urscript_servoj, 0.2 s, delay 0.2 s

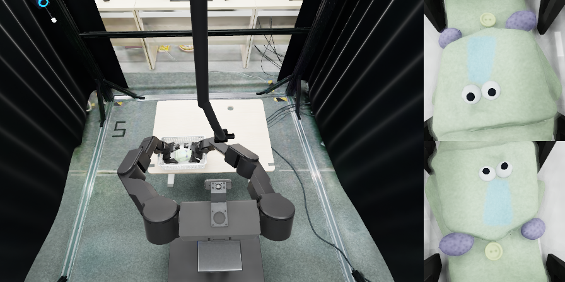R joints -56 -5 76 -33 -37 44 26, 493 145 19, 3 61 -79, 100 -6 -1, 83. L joints 55 -33 -67 45 2 -69 14, 490 233 20, 0 -60 -80, -100 1 -1, 83. Camera -166 32 1279, 52 -2 -85, -3 -100 0
servoj([-0.9722, -0.0952, 1.3211, -0.5787, -0.6534, 0.7614, 0.4502]) # right
rq_move(44) # right
servoj([0.9518, -0.5800, -1.1680, 0.7812, 0.0373, -1.1984, 0.2400]) # left
rq_move(42) # left

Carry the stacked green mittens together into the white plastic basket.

servoj([-0.9773, -0.0513, 1.2912, -0.7080, -0.7159, 0.7385, 0.5682]) # right
rq_move(40) # right
servoj([0.9646, -0.6151, -1.1342, 0.8460, 0.1515, -1.2447, 0.1082]) # left
rq_move(40) # left
